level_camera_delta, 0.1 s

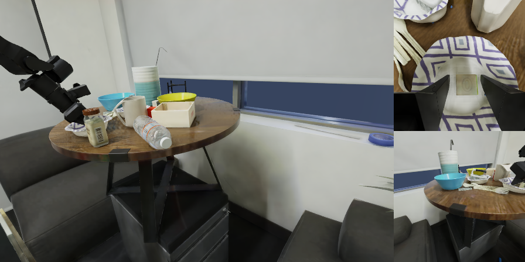R -384 199 638, 45 83 33, 59 0 -80, 48. Camera 230, -2 36 93, 100 5 0

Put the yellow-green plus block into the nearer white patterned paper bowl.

R500500500500500500499
